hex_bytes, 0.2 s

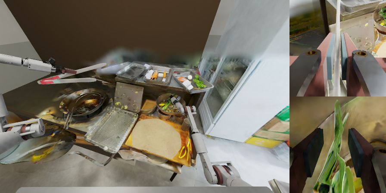R 274 615 756, 7 39 92, 72 62 -32, 31. L -464 269 600, 62 50 60, 69 1 -72, 7. Base. Head 0 38. Camera 782, 0 62 78, 100 0 0

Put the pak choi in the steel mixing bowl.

80B8057BD800800800973800800800800800800FFF8037FD802800800
